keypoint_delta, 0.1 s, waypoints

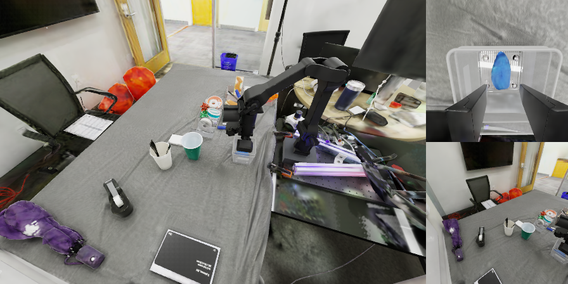R 138 572 506, 0 100 0, 17 0 98, 36. Camera 667, 0 74 67, 100 0 0

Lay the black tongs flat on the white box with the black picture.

R501484500499500496499500505
